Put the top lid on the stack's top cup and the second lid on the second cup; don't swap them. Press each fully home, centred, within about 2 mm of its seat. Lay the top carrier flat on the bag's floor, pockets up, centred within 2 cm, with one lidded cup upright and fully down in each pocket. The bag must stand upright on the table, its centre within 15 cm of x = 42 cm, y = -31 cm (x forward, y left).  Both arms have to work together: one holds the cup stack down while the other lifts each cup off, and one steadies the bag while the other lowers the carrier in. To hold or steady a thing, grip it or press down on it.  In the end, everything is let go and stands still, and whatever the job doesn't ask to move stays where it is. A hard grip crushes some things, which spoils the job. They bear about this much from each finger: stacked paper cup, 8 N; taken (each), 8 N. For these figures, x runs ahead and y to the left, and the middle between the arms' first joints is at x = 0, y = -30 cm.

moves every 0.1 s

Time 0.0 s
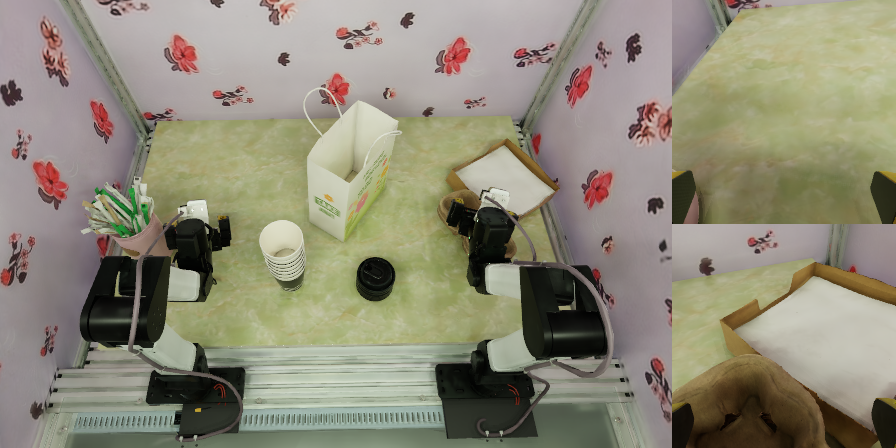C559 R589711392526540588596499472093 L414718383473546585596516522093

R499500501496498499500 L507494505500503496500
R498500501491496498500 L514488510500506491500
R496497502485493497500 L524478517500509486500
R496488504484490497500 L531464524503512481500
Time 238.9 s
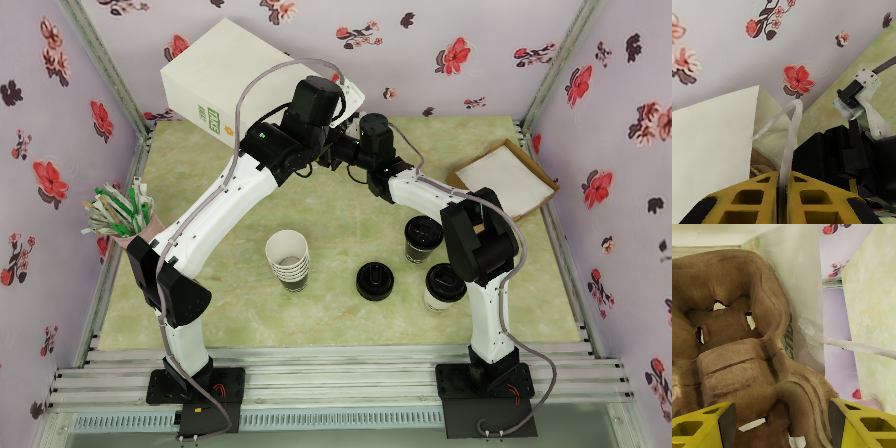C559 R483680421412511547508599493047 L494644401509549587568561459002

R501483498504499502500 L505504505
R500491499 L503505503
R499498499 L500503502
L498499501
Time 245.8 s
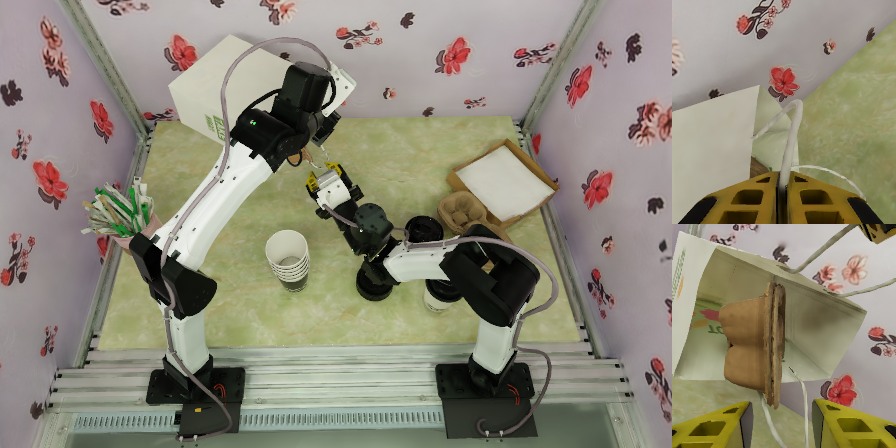C559 R490672390455486588585463538030 L492643404515554583575548455003

R495504503
R496504502
R498503502
hold
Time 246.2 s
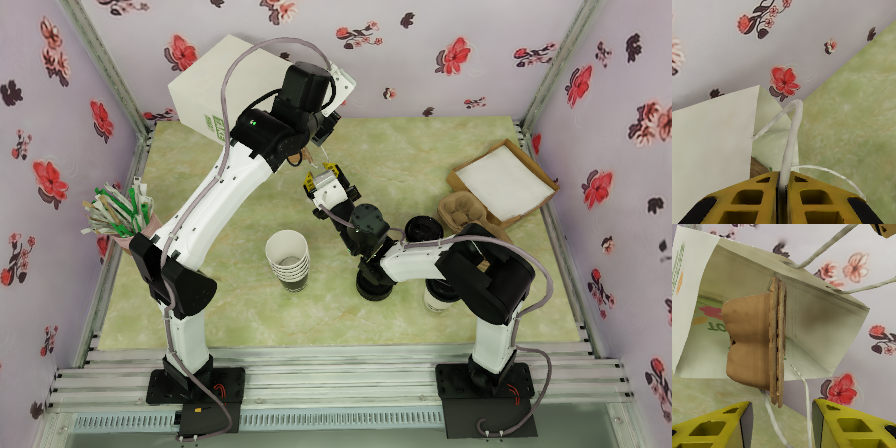C559 R489673391456487589585462537030 L492643404515554583575548455003

hold
hold
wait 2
R498506503497502499500
R497512507494503498500
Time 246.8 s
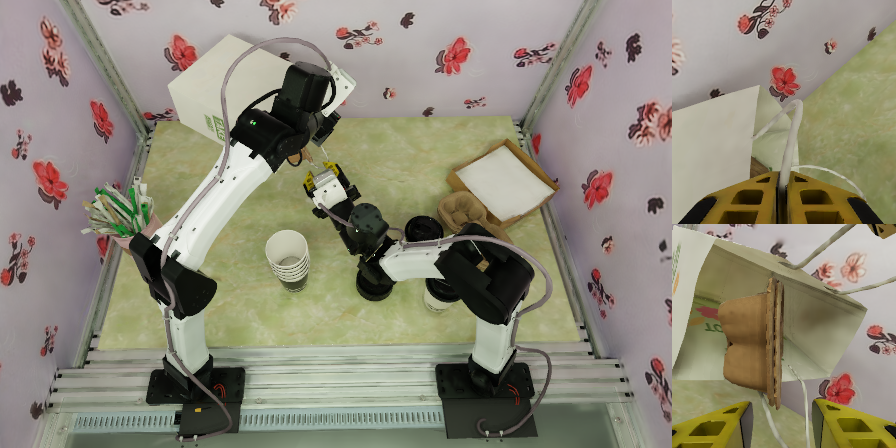C559 R489673391457486589586463535030 L492643404515554583575548455003

R493509509494503498500
R490508509495501498500
R492508507495500498500
R492508506495500499500
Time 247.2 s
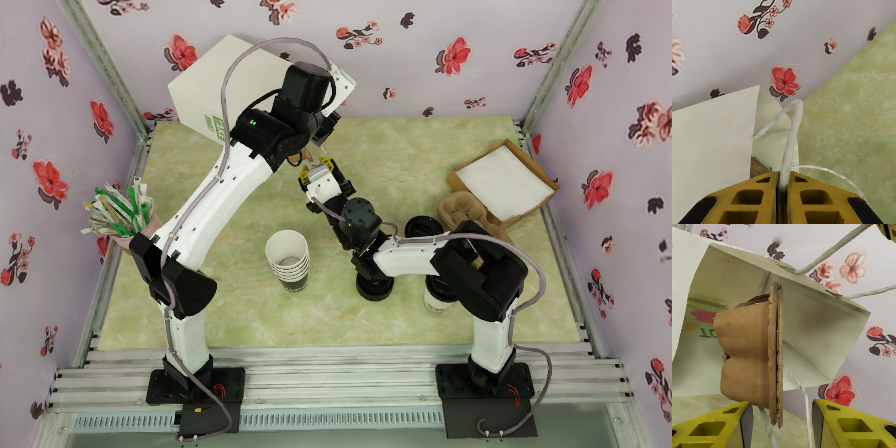C559 R487672394459487590586463534030 L492643404515554583575548455003

R493508505496500499500
R494508505496499499500
R495508506496499499500
R496507507496499499500
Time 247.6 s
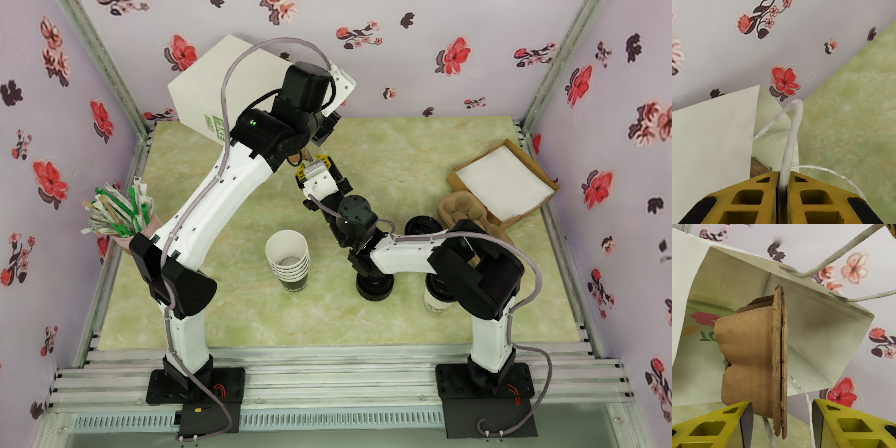C559 R485671395459487590587463534030 L492643404515554583575548455003

R496507507496499499500
R497508507496500499500
R498508507496500499500
R499509506496500499500
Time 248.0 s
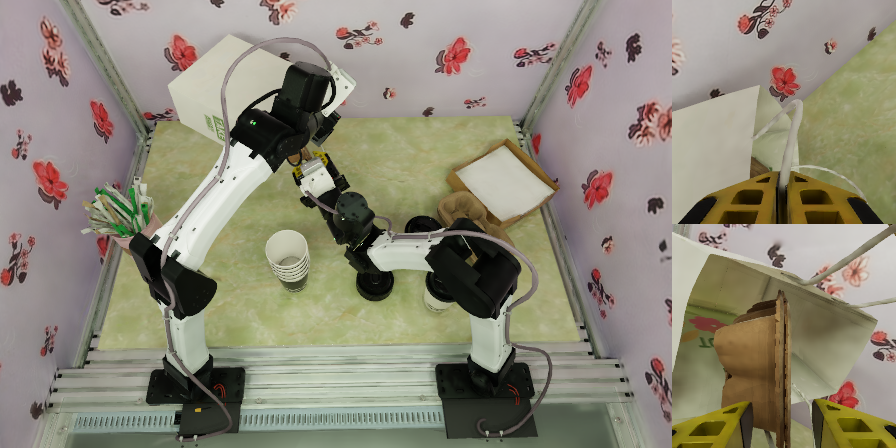C559 R484670396459486590587464534030 L492643404515554583575548455003

R501509505496500499500
R502510504496500499500
R502510504496500499500
R502510504496500499500
R502510504496500499500
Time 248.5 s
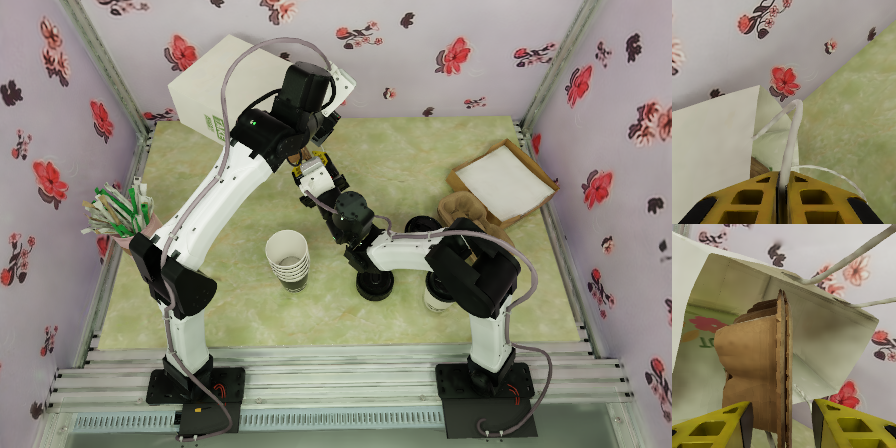C559 R484670396459487590587464534030 L492643404515554583575548455003

R501509503497500499500
R500507502
R500504501
hold
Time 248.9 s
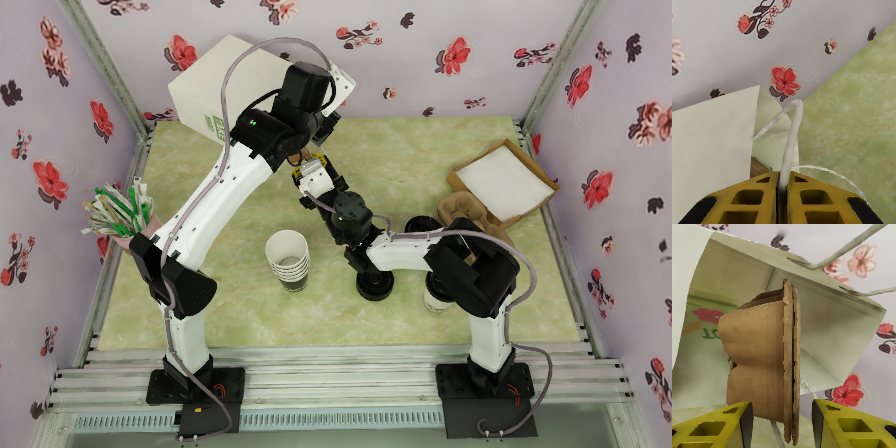C559 R483673397459490591586464535030 L492643404515554583575548455003

hold
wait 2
R501498502
R501498503
R501497504
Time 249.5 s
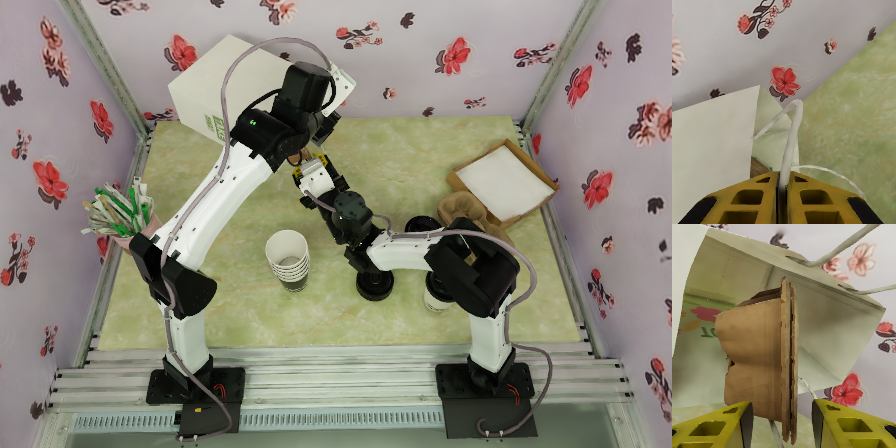C559 R484673397459490591586464535030 L492643404515554583575548455003

R500496505
R499496505
R498496505
R498498503
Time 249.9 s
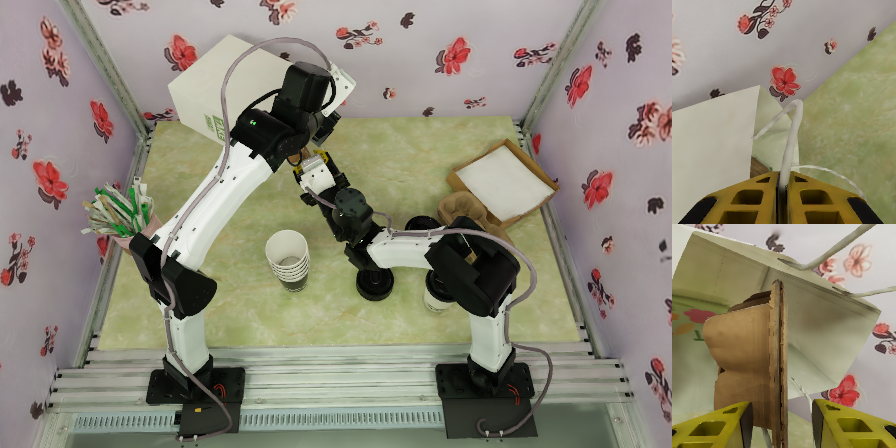C559 R484672398460489591587464534030 L492643404515554583575548455003

R498499502
R498500501500498500495
R498499501500498500495
R497499500500498500494
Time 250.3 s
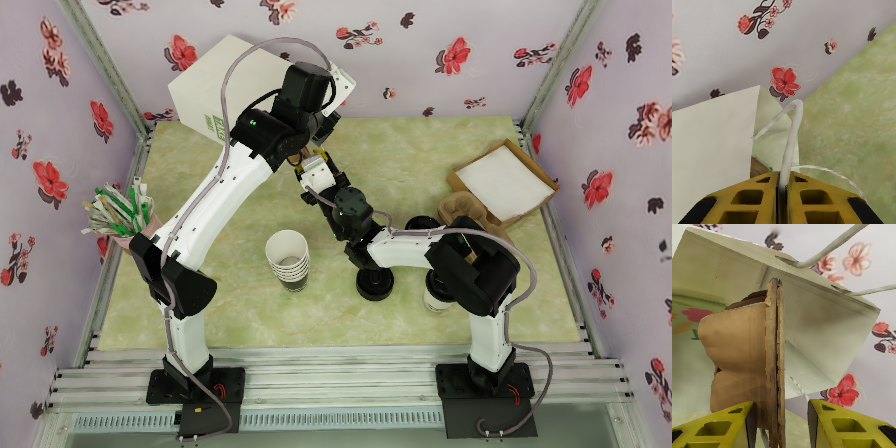C559 R484672399460490591587464534025 L492643404515554583575548455003

R497499500500498500494
R497498499500498500494
R498498500
hold
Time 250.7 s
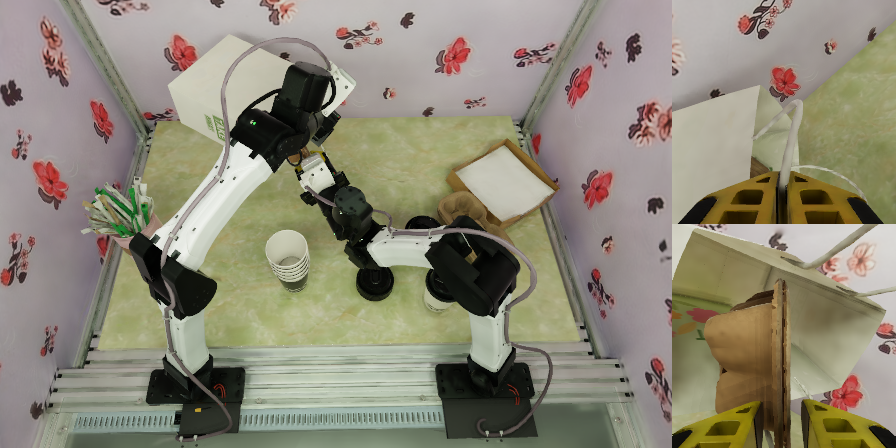C559 R484672399459490591586464536019 L492643404515554583575548455003

hold
hold
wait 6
R500499500501501500495
R500499500501501500495
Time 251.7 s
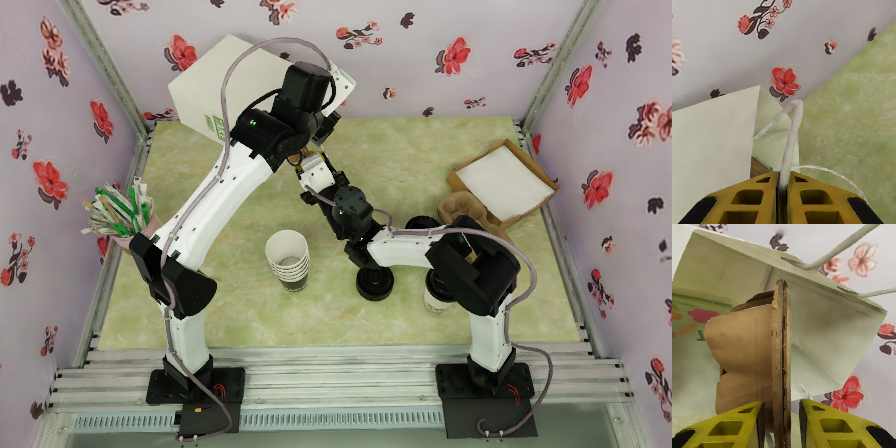C559 R484672399458490590586464536016 L492643404515554583575548455003

R500499500501501500494
hold
hold
hold
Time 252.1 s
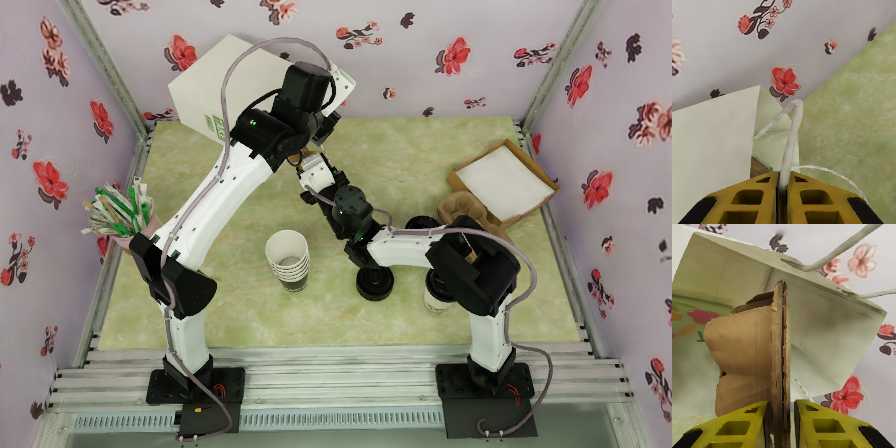C559 R483672399458490590586464536012 L492643404515554583575548455003

hold
hold
hold
R501498499
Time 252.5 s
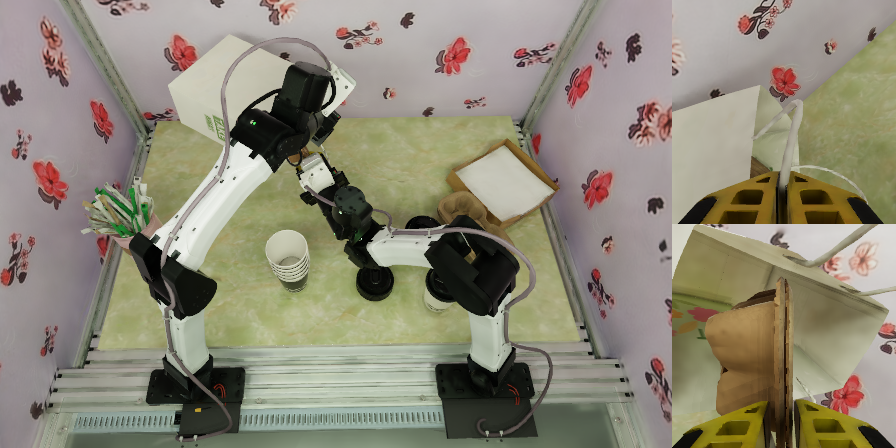C559 R483672399458491590586464536012 L492643404515554583575548455003

R501498500
R501498500
R501498500
R501499500500500501495
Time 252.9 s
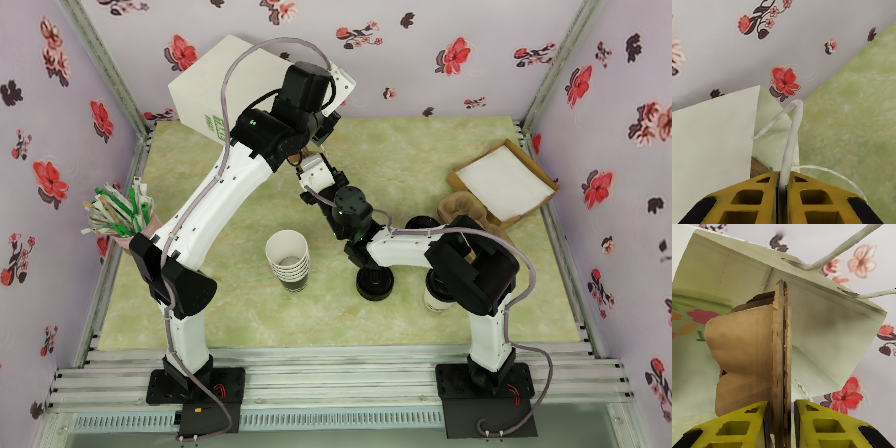C559 R483672399458490590586464535012 L492643404515554583575548455003

R501500500500500501495
R501500500500500500495
R500500500500500500495
R500500500500500500495
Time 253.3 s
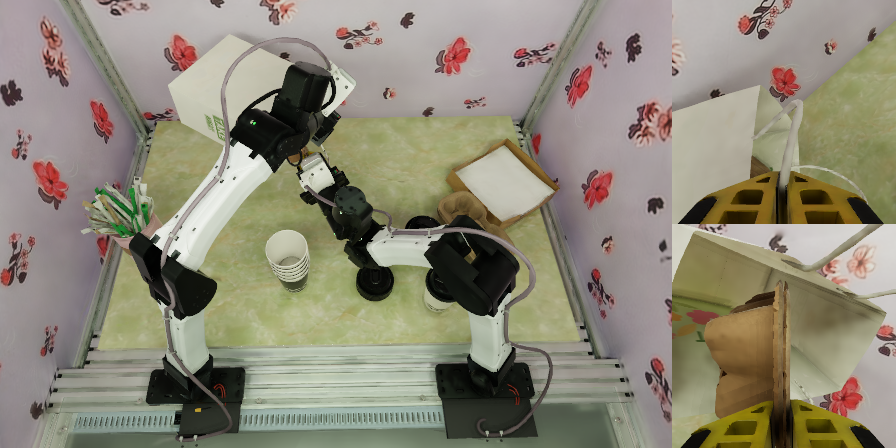C559 R483672399459490590586464535006 L492643404515554583575548455003

R500500500500500500495
R500500500500500500507
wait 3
R502500500
R503500499
R505499499
R506499499
R508498498
R510498498
